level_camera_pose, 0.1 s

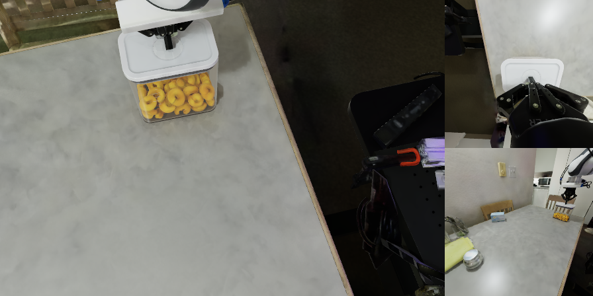R -91 646 519, 2 100 -1, -98 2 -22, 0. Camera 819, 0 90 44, 100 0 0
R477662380502600499402502478000

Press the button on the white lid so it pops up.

R478664379500600500403500477000
